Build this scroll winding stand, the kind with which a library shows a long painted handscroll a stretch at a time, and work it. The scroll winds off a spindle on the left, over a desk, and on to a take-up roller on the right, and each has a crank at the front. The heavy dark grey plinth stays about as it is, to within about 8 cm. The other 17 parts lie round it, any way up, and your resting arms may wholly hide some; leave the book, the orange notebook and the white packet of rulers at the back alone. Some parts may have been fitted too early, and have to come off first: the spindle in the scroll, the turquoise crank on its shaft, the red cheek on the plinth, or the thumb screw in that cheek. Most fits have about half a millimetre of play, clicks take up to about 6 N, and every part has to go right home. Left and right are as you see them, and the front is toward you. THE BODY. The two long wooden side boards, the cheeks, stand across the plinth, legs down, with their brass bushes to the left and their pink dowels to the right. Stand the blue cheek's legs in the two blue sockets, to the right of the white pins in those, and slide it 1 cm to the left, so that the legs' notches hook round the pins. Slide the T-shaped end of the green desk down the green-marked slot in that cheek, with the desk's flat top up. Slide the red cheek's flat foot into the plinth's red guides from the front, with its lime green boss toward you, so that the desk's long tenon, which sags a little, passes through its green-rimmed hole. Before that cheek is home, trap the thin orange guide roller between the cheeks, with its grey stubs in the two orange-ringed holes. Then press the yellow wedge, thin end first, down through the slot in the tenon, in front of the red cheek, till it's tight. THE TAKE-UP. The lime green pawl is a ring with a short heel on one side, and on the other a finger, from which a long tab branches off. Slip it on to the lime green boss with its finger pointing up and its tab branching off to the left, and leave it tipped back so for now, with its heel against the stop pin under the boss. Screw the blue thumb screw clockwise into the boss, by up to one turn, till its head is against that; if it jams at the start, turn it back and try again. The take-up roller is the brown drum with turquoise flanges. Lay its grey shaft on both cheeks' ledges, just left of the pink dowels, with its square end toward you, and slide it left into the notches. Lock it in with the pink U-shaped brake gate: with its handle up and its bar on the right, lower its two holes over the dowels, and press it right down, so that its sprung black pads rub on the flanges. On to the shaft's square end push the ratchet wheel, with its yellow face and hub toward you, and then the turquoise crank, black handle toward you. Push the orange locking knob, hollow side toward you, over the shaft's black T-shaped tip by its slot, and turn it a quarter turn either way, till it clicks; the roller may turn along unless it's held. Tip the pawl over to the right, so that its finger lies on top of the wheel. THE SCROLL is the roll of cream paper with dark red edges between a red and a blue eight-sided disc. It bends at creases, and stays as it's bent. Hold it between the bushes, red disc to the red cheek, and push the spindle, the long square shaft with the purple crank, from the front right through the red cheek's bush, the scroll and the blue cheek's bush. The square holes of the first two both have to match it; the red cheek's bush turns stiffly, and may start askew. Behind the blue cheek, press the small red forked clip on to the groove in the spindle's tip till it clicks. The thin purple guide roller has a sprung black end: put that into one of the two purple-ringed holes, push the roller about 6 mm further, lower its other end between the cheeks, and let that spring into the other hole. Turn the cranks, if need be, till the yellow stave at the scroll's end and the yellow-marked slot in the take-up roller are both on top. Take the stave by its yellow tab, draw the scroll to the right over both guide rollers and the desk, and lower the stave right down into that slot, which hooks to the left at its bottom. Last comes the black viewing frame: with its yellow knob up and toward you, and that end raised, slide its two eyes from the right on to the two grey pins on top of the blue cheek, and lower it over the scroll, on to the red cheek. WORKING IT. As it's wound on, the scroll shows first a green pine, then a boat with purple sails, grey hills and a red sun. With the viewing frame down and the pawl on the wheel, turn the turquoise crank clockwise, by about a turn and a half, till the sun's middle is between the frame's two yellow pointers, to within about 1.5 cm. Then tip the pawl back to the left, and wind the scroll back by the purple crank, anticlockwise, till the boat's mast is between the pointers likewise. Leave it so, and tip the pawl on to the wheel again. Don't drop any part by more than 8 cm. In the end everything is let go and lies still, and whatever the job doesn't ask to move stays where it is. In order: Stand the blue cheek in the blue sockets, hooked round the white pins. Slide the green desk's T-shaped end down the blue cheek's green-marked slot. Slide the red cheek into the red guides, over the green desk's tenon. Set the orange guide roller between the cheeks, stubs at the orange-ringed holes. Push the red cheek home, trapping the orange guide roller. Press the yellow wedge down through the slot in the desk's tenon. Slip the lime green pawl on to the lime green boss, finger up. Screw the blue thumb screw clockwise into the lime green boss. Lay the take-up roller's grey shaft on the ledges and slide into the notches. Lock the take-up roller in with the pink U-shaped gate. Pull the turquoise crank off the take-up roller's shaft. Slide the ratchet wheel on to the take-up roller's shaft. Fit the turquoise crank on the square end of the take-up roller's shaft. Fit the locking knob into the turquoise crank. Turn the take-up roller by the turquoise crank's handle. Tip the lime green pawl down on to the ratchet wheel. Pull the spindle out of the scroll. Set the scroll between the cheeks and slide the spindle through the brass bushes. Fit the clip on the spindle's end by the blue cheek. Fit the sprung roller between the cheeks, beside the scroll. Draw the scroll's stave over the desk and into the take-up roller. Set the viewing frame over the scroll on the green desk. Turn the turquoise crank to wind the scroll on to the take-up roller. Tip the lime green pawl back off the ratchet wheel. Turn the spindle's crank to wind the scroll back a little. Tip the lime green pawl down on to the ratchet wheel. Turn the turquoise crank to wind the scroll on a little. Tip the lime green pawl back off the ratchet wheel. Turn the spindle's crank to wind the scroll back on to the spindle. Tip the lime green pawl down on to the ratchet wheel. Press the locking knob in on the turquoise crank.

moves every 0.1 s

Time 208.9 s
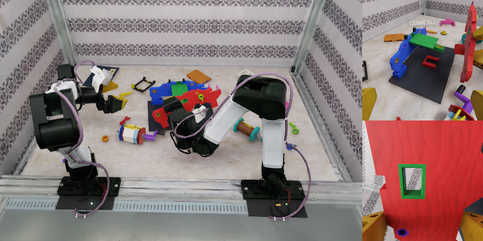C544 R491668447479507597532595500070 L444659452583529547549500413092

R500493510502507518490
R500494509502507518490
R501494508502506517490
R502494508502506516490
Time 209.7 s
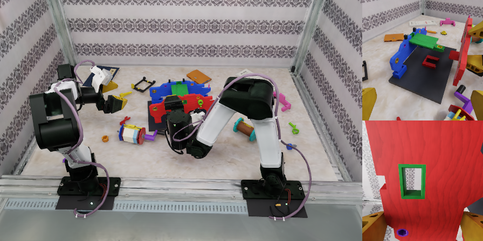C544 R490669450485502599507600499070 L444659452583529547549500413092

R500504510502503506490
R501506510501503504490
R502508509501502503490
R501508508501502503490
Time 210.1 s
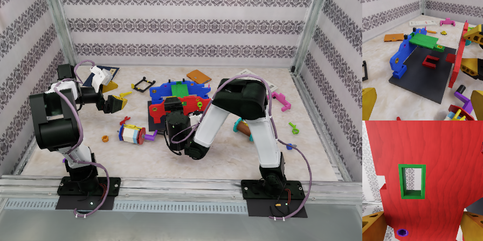C544 R489672451487501599504600499070 L444659452583529547549500413092

R502505507501501503490
R501504506
R501503506
R500506506
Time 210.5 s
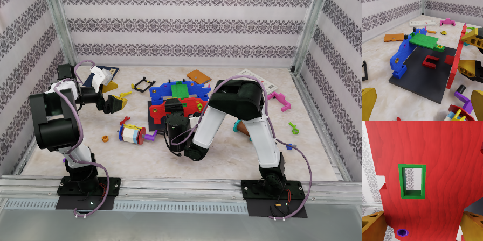C544 R489674452487501599503600499070 L444659452583529547549500413092

R500508507
R500508507
R500504506
R499501505
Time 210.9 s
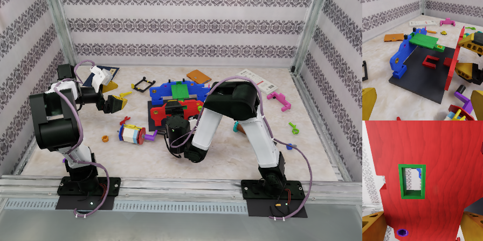C544 R490677453488502599503600499070 L444659452583529547549500413092

R499498504
R499498504
R499499504
R499499504
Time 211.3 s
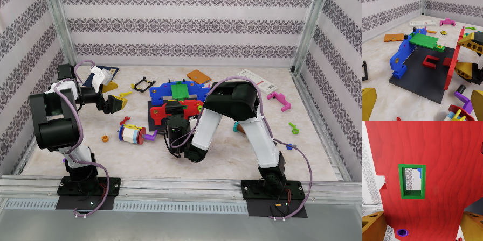C544 R490677453489501599501600499070 L444659452583529547549500413092

R499499503
R499500502
R498500501
R498500500
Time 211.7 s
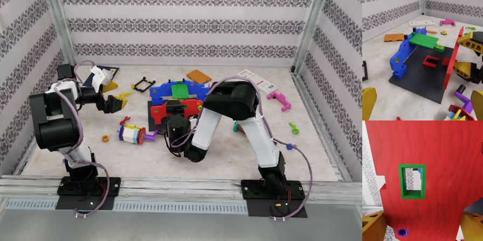C544 R490676454489500599500600500070 L444659452583529547549500413092

hold
hold
R499503503501500501490
R498505505502499503490
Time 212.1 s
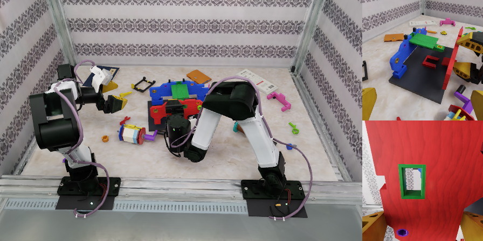C544 R490677454488500599500600500070 L444659452583529547549500413092

R498506505502499503490
R500505503501500501490
R500503500
R500504499500500499490
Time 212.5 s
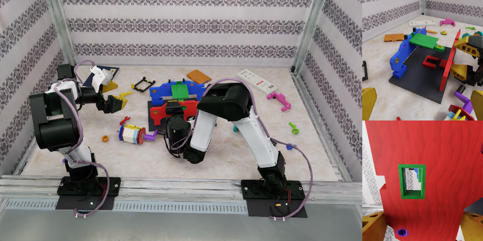C544 R489679455488499599499600501070 L444659452583529547549500413092

R501507499499500497490
R501507499499501497490
R501505499
R501505499
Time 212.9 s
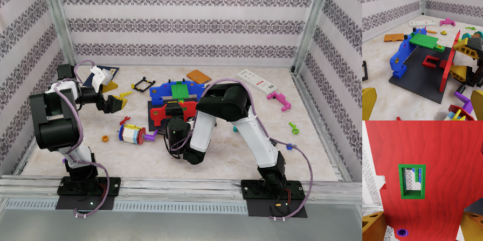C544 R489680455488499599500600501070 L444659452583529547549500413092

R501503499
R501503499
R501503499
R501503500
R501502500
R501502500
R501502500
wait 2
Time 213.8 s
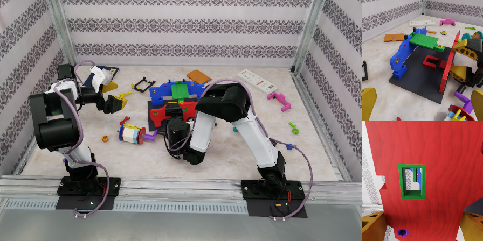C544 R489681455488500599501600500070 L444659452583529547549500413092

hold
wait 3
R501503500
R500505500
R499506500500500501490
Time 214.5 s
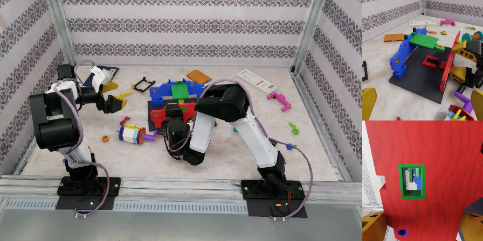C544 R489682455488500599503600500070 L444659452583529547549500413092

hold
hold
hold
hold
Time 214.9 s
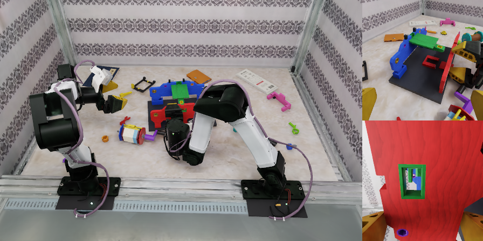C544 R489683456489500599502600500070 L444659452583529547549500413092

R500501503
R500500506
R498500508
R498500507
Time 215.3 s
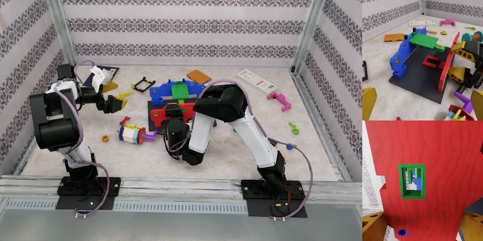C544 R490683457490500599501600500070 L444659452583529547549500413092

R498500505
R497500502
R497500501
R497500501
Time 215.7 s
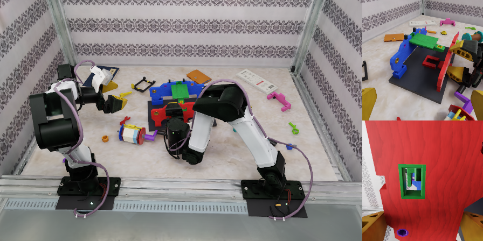C544 R490683457490500599501600500070 L444659452583529547549500413092

R497500501
R497500501
hold
hold
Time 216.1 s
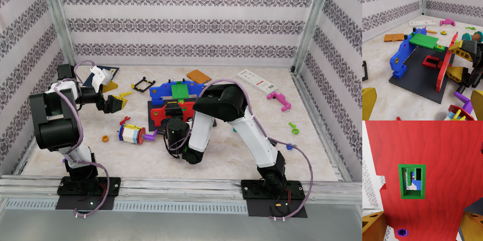C544 R489683458489500599501600500070 L444659452583529547549500413092

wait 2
R500501501
R500501504
R500501504
R500501504
R501501504502500500490
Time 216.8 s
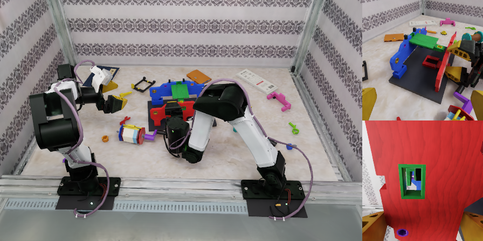C544 R489683459488500599501600500070 L444659452583529547549500413092

R501501504503500501490
R501500505502499501490
R501499506500497500490
R500499506497498500490
